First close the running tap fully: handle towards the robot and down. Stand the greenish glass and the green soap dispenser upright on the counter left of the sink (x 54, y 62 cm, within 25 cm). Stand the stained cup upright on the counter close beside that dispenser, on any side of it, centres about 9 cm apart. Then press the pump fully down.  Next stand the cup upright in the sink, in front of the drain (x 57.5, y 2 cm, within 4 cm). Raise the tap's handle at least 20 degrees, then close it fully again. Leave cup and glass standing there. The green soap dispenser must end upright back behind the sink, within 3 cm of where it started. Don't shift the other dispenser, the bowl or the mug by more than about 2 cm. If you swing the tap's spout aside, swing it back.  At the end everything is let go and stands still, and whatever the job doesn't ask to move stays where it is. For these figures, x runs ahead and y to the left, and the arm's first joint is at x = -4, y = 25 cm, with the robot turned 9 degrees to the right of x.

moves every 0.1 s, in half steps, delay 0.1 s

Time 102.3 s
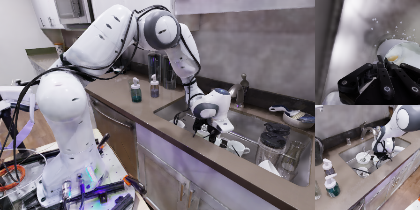C528 R575654411503600507542493591006e496505385

R499514496
R497512496
R495512495
R493512495
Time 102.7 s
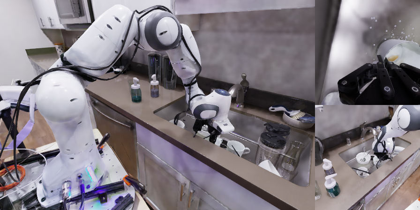C528 R576654411503600508542491590006e497506384

R493512495
R493512495
R493512495498498500530
R493512495498498500531
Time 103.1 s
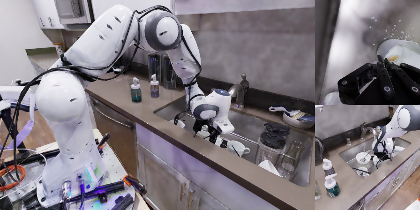C528 R576654411504600508542491590007e497506384

R493510495498498500528
R496502499498500500519
R500490502500500500509
R503484504
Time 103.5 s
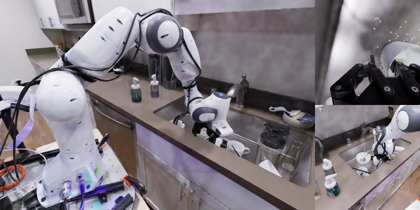C528 R575658410503600507542492591036e498508385

R503484504
R501484504
R498488502
R496492501
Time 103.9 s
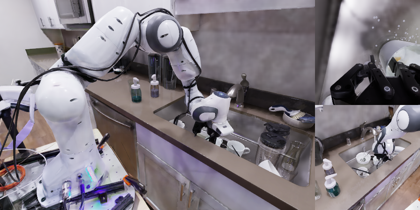C528 R576656411504600508541491591036e498507385

R494496499
R492500497
R489470495
R489438493
R488394498498492498500
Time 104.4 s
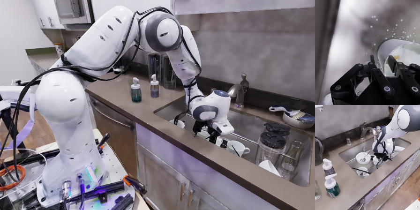C528 R576654411504600508541491591036e496504384

R486360502493486493500
R481342511490476485519
R476336519487470479519
R473340524489466477516
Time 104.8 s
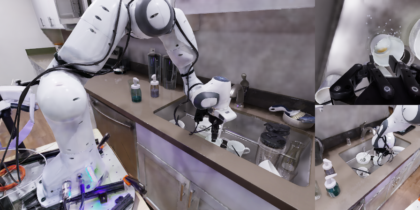C528 R577633414511599506531491595048e488492383

R477344521489466475507
R486346518490464473500
R498346514492464471500
R510346515494464469500
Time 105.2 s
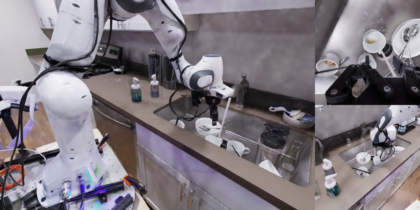C528 R576610420522597504511493599055e475479381

R518346516496462466500
R526348515498460466500
R530350516500458466500
R541352521502458466500
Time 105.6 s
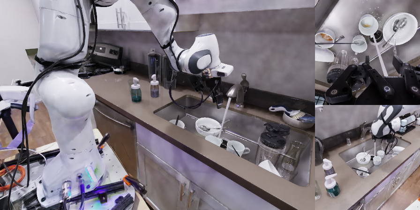C528 R579587423536593509491494599055e465471375

R550356526501456464500
R570372541501456464500
R588386553503458463500
R597418564504464469500
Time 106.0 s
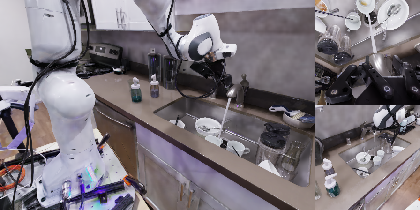C528 R586566428548586519469496595055e461468370

R602446567505470475500
R606470571503474477500
R592490554504482483500
R596498558504486483500
